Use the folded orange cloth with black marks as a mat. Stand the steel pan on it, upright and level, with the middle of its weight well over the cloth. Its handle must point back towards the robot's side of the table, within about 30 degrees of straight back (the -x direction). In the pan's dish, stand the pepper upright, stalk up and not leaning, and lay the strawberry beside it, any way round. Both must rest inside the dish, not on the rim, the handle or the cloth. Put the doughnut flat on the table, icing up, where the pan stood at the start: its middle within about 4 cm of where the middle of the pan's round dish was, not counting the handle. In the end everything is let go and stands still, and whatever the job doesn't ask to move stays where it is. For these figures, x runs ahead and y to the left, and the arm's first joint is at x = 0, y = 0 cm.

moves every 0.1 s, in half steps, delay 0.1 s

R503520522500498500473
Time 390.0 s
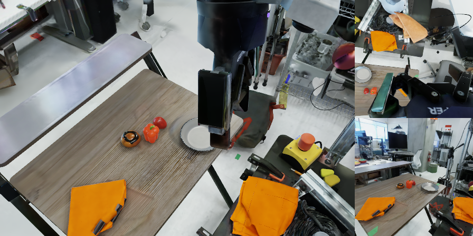C550 R518582312507594467458472413089e619518282

R505540545500496500473
R507546551502494499477
R510558566504488501487
R510564573505482502500
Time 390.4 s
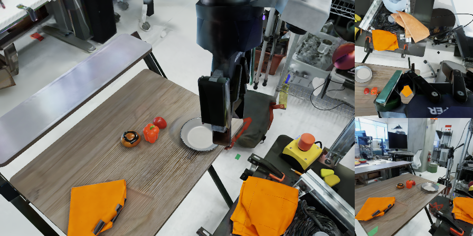C550 R518585316508594466460472413064e618518283

R512568578507476502500
R512556564505480502500
R512556564507478502500
R511558568508474504500
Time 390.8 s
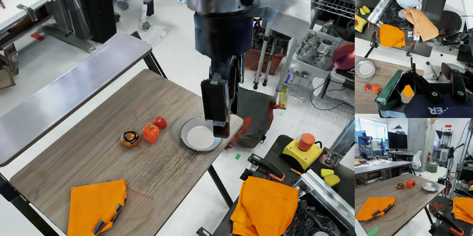C550 R519594325511594469468473409062e614517286

R514564576510470505500
R512554564508474504500
R514556565508474504500
R513558569508472504500
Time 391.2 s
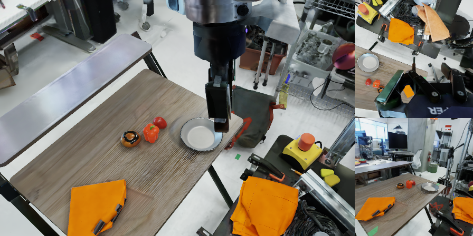C550 R520601333512595473479476405062e611517288

R514564578508468504500
R513554563507474502500
R512556566508472504500
R511558568508470504500
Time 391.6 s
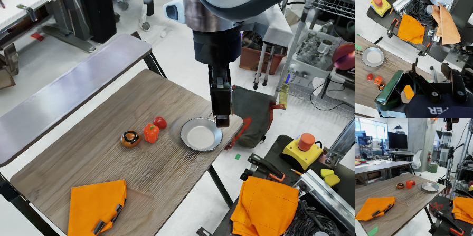C550 R522610343514596477494478403062e607517291

R514564576508468506500
R513552563506474504500
R516556564506474504500
R515558569506470504500
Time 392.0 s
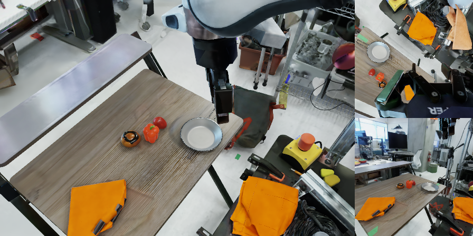C550 R522618352515597482507481402062e603517295

R515564575508468506500
R513552563506474504500
R513556563506474504500
R513556568506470504500
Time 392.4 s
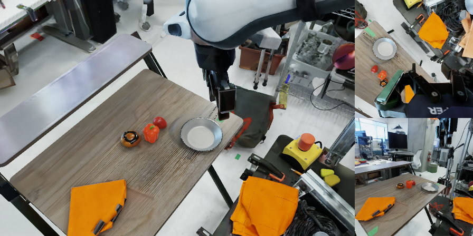C550 R524626361515598486521483404062e599518298

R515564575506466506500
R515552562506472504500
R516556564506472504500
R513556568506470504500
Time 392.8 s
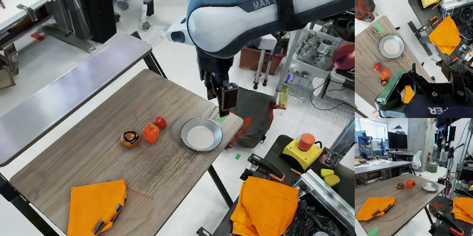C550 R525634370513599489534485407062e595519302

R513562574506468506500
R513552561506474504500
R514554565506474504500
R513556568504470505500
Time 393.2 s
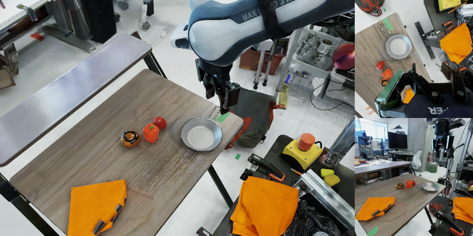C550 R526643379512599493546488412062e590520306

R512562576505466507500
R510550564504474505500
R506554566502474506500
R502556567503472508500
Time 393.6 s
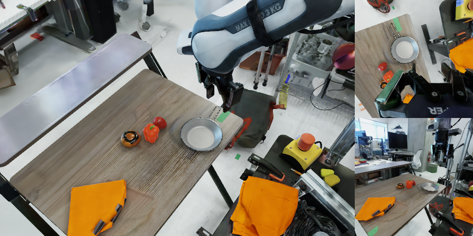C550 R528651388510599497559491419062e585523311

R500562574501468510500
R501550563501476508500
R501554565500476506500
R498558568501472508500
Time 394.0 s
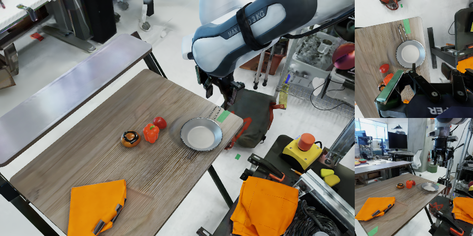C550 R529659396508600499569494428062e580526317

R498564573499470511500
R498554560499476509500
R496558561499476509500
R494560563499476509500
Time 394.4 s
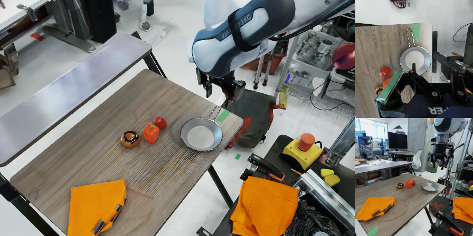C550 R531667405505600500578496438062e576531324

R493562564499476509500
R492556558499478509500
R492552551500484506500
R489544542500490506500
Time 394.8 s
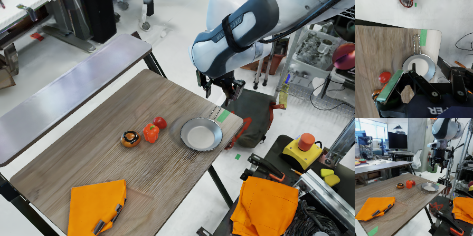C550 R532676413503600500585497447062e573537331

R489536536500494506500
R489528529500494506500
R490524525499496504500
R491520522499496504500
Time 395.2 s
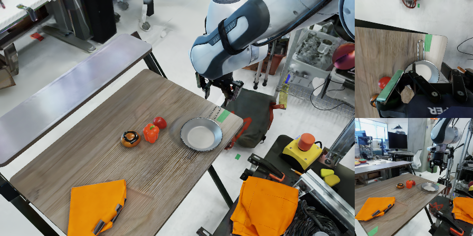C550 R532681417503600500586498450062e572541336

R492518520499498504500
R491518518498498507500
R493518517498498507500
R493514515500498506500
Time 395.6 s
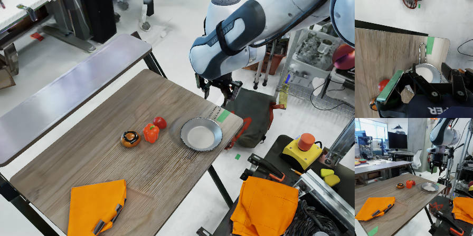C550 R532683419503600500587498451062e571543338

R494510513
R492506507
R491502505
R491502503
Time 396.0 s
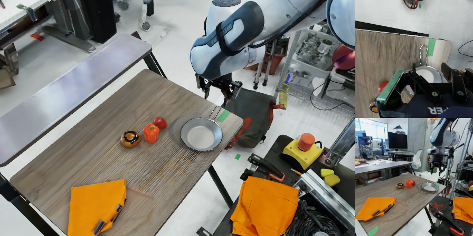C550 R532685421502600500587498451062e571544339

R491500503
R495502504
R497502503
hold
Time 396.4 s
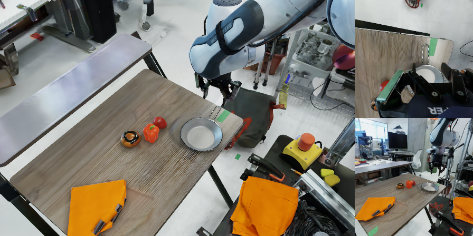C550 R531685421500600500587500451062e571545339

hold
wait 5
R502518499
R501536497
R503554497
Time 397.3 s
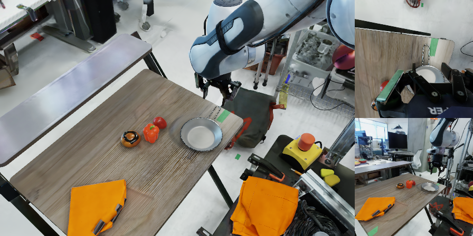C550 R531686421500600500587500451062e571545340

R503564497
R502550499
R501544502
R499536504
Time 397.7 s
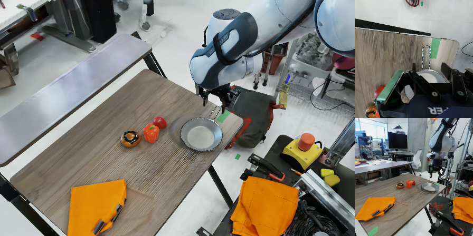C550 R532694420500600500587500451062e569549342

R499532503
R499524503
R499522503
R499520503
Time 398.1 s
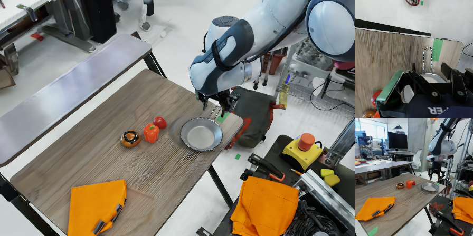C550 R532698420500600500587500451062e568552344

R501520502
R501520502
R500520500
R500520500
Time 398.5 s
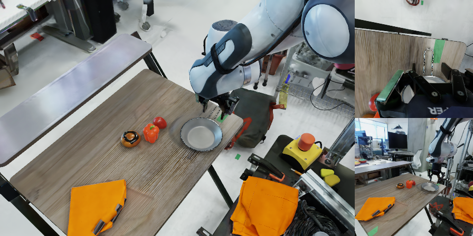C550 R532701420500600500587500451062e568554346

R498514501
R498508501
hold
hold
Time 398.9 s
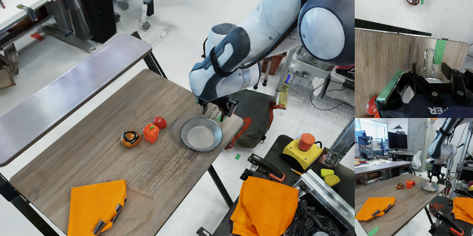C550 R532703420500600500587500451062e567555346

hold
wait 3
R502500499500500500460
R502500499500500500460
R502500499500500500460
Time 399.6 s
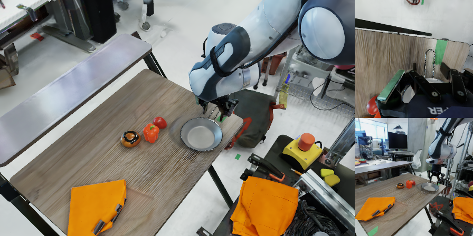C550 R532703421500600500587500451054e567556346

R500500500500500500460
R500500500500500500461
R500500500500500500471
R500500500500500500478
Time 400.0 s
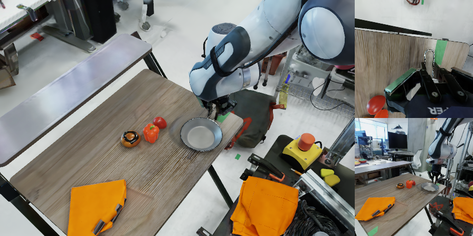C550 R532703421500600500587500451022e567555346

R500500500500500500478
R500500500500500500478
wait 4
R499472498
R499444498
R494398489500508500490
R491358480497516499490
R477346447497532497490
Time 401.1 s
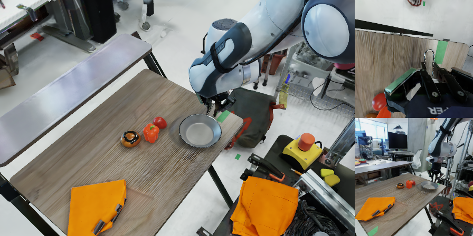C550 R530698422499600501587502451022e568553345

R467350416496546495490
R461392395496550495490
R460434385496548495490
R466466389496546495490
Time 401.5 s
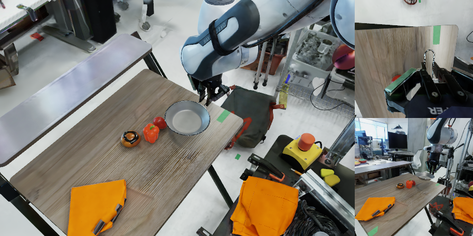C550 R522680415497600501576503436022e570542335

R470482396498544494490
R469486405498544494490
R465484412501544496490
R462480414501546497490
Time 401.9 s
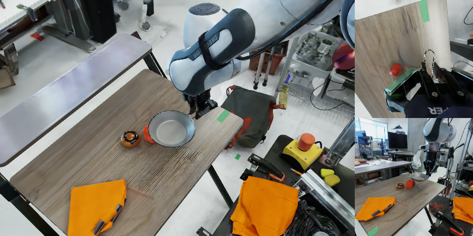C550 R515679402499600499564500423022e567539329

R460480414503546497490
R460478416504544499490
R460478416504544499490
R460480416504544499490
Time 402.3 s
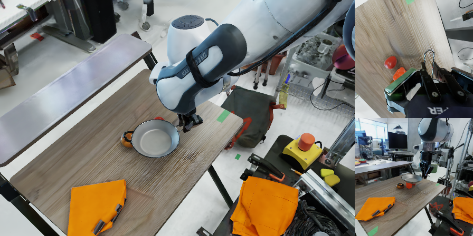C550 R505679389500600499546499411022e564537323

R461480418502544499490
R459480419502546499490
R459480419502546499490
R460480421504544499490
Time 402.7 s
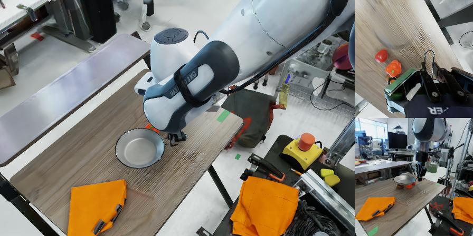C550 R497679376500600498528498404022e561537317

R460480421504544499490
R457482420504544499490
R458482421504544499490
R459482423504546499490
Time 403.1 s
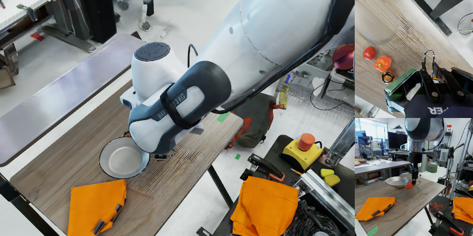C550 R488679364500600498509498400022e558536312

R457482424504546499490
R455484427502544499490
R454484427502544499490
R450486428504544499490
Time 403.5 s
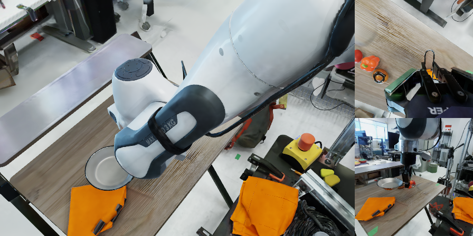C550 R480679352500600499489498401022e556536306

R449486431504544499490
R447492432503544497490
R445498432503544497490
R445502434502544495490
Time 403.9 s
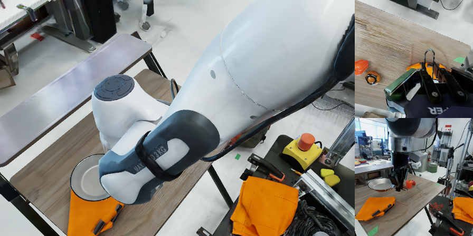C550 R473677341498600499472498404022e554536301

R452524440502542495490
R456544447502540495490
R464558457502536495490
R473550476502528495490
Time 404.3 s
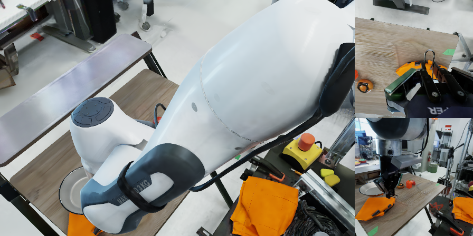C550 R466680330498600499455498411022e550539297

R478552491503520497490
R481546500504514499490
R484542501504512499490
R487538498504510499490
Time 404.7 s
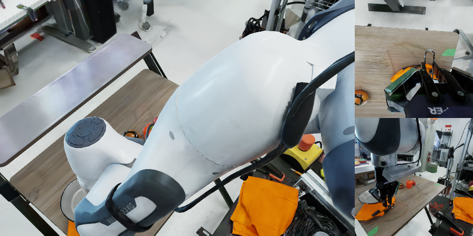C550 R463689326500600498446499416022e544546295

R486532496504508499490
R489522498503508501490
R489516499503506501490
R491514499503506501490
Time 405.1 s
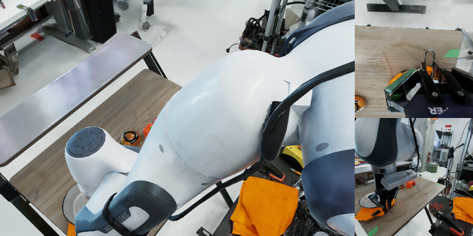C550 R462695326500600499445499417022e541549295

R492514501502506499490
R494514500502506499490
R492514501
R492510501
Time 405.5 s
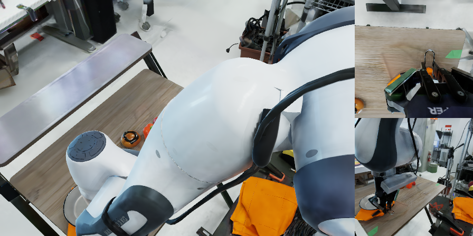C550 R462697326501600499445500417022e540551295

R492504501
R494502500
R496500499
hold
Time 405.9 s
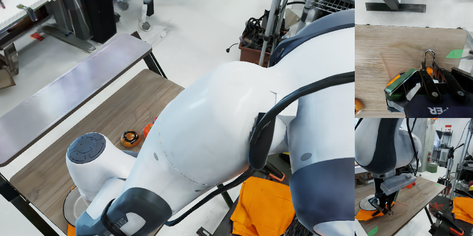C550 R462698326500600499444500417022e539552294

hold
hold
hold
hold
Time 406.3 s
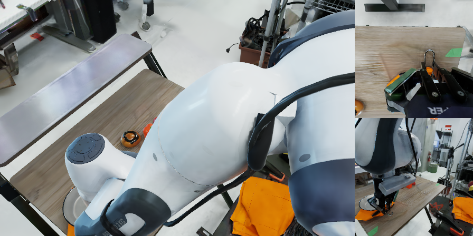C550 R461698325500600499442499418022e539552294

hold
hold
R503500501502498499526
R503500501502498499526
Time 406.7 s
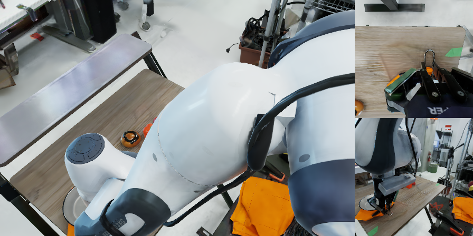C550 R461698325500600499442499418022e539552294

R503500501502498499526
R503500501502498499517
R503500501502500499507
hold
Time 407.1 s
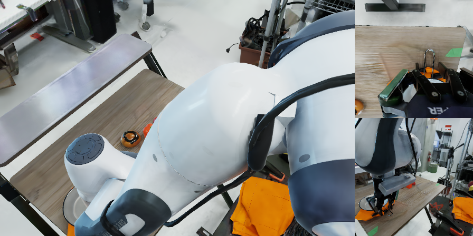C550 R461698325500600500443500418049e539552294

hold
hold
R503500503
R503498503
hold
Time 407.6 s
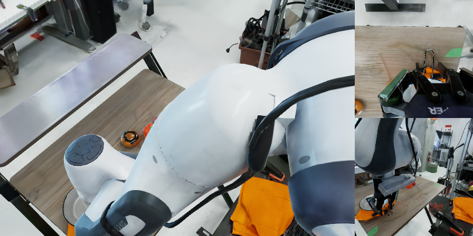C550 R461698325500600500443500418048e539552294

hold
R503476501
R503452501
R507416514498490501532
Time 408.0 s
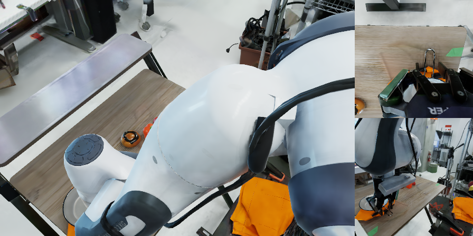C550 R461698326500600501443501418048e539551294

R512384523497482499532
R525384542495472498529
R535398558495466498520
R542420566493464498510
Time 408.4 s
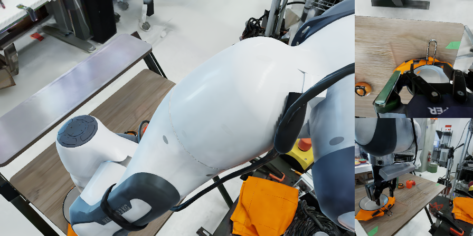C550 R460686331499600503449502414074e543546295

R545450575493462498500
R545470580492460496500
R540482579493460498500
R536486579493460498500
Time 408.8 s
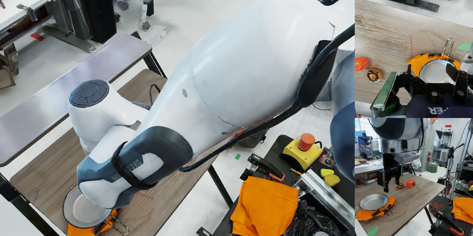C550 R464679343500600503461502408080e548542300

R529486577493460498500
R522486577493460498500
R519486578494460500500
R516488581494460500500
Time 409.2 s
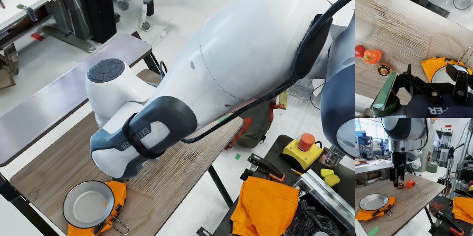C550 R470679358501600503480503402080e550542307

R516492583494460500500
R515494586494460500500
R514498588494460500500
R511500587494460500500
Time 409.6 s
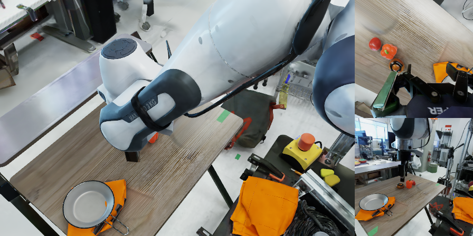C550 R475677372500600503497503400080e551543313

R509502588494460500500
R508504584494462500500
R505504576494464500500
R503504563494470500500
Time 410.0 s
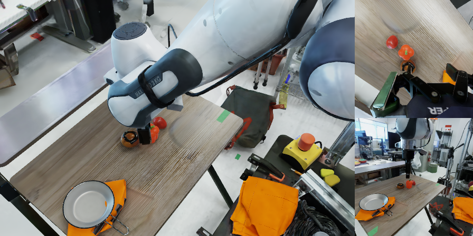C550 R479678385501600503514503401080e552545320

R498508549494476500500
R494510538494482500500
R493512530494484500500
R491512524492488503500
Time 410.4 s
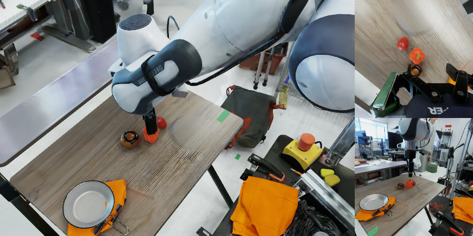C550 R480679393501600503523502403080e552548324

R493510522492488503500
R494508519492490503500
R493506517494490502500
R493504517494492502500
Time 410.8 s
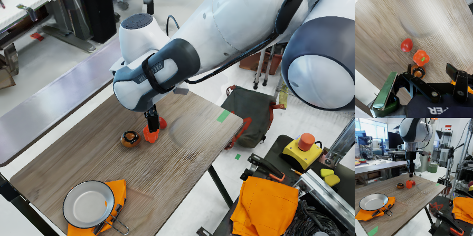C550 R481681397501600503526502403080e552550326

R492504513494492502500
R493502509492492503500
R493500505492492503500
R492498503492494503500
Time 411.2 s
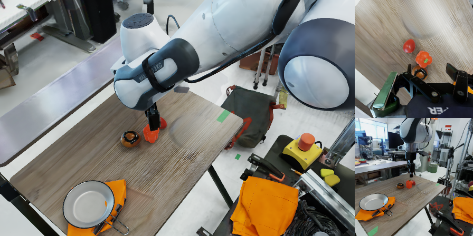C550 R481681398501600503527502404080e552551327

R492498501494494502500
R491498499494494502500
R492498501494496502500
R494500502
